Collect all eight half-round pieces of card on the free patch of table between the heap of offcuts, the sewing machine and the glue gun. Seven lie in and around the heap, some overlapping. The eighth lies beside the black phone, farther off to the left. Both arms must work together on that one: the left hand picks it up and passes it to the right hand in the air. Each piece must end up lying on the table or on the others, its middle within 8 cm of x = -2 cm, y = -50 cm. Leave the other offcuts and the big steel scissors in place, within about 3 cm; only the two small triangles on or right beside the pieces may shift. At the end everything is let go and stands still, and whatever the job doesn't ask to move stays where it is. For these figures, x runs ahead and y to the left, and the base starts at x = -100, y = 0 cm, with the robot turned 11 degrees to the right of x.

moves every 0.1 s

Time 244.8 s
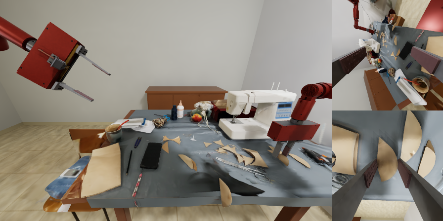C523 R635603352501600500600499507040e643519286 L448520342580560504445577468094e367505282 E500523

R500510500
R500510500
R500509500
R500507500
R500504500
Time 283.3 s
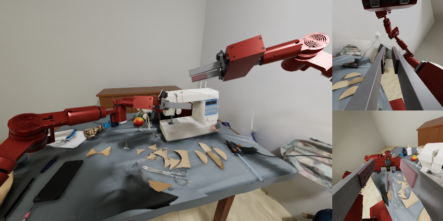C523 R526512354408529525536543583051e639522294 L526537343594494465466463414012e408543319 E500523

B504492497
hold
hold
hold
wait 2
L503504494502501502500e501496499
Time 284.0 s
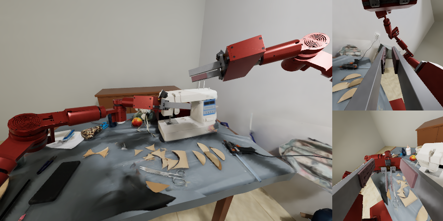C523 R521511354408529525536543583051e635520294 L521535343594495465466463414012e405540319 E500523

L511516477508505509500e507487497
L517534457514509518500e514475492
L516554444520513525500e519464487
L505570443525515531500e524457481
L487582451529515536500e527453475
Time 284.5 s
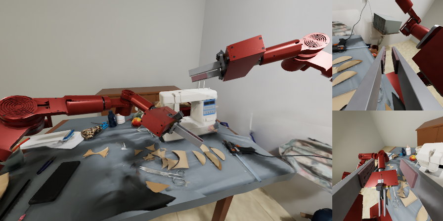C523 R521511354408529525536543583051e635520294 L525562319576546455460478411012e413525313 E500523

L467585468532515539500e528452469
L448578489532513540500e529456465
L434564507531511539500e528461463
L429545520528509536500e525467463
L433527525524506530500e521475467
